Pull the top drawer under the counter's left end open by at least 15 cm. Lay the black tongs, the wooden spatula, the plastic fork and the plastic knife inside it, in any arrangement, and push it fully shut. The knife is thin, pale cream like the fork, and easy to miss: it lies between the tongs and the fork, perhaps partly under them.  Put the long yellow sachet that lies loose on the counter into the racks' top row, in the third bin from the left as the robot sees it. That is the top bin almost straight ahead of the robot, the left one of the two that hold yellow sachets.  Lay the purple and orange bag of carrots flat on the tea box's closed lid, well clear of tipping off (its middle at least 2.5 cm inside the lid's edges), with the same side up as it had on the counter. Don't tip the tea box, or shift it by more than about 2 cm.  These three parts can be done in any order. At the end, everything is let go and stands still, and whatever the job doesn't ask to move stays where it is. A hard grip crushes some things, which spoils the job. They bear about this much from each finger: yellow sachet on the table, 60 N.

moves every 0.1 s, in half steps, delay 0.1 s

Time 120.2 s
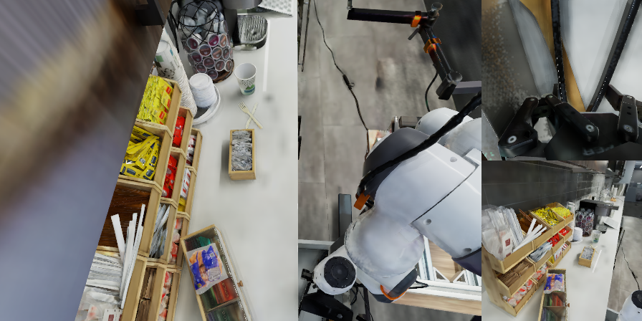C562 R538768273500600500404500529074e559599288

R500432503
R506412508
R512392511
R514378512
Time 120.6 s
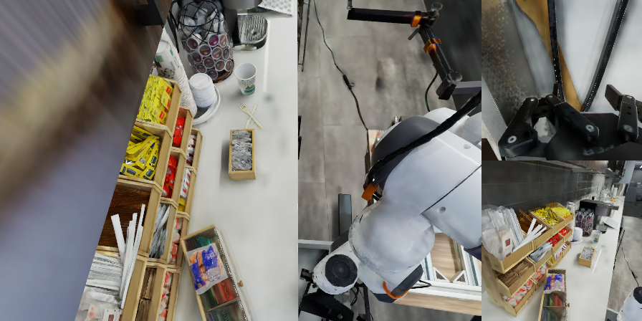C562 R536762272499600499405499530074e563594291

R514364512
R514354512
R514340512e645390612
R514330514e652400634
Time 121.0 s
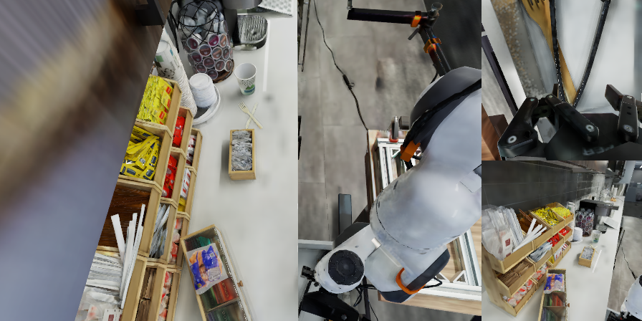C562 R536746272499600500405499530074e575581300

R513328526500498497460
R510330541499498498460
R498360568500494500460
R492392586500490500467
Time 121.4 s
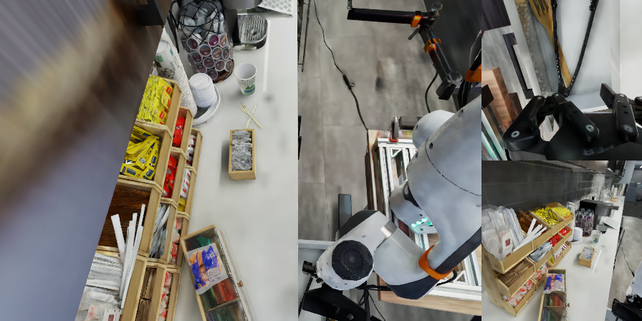C562 R535724274500600500404500528056e592570317

R486420598500484500477
R491452579502486499486
R488466581503486500495
R483474585503484500500
